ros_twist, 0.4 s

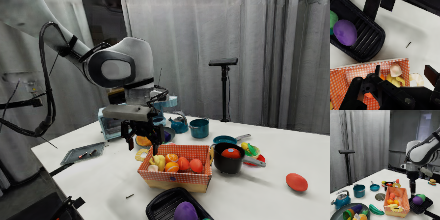R 426 -91 189, -14 6 -99, -34 93 11, 87. Camera 174 -476 471, 67 67 -31, 66 -73 -15

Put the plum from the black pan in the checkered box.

twist: {linear: {x: -0.017, y: -0.242, z: -0.089}, angular: {x: -0.05, y: -0.21, z: 0.67}}
gripper: {position: 0.088}
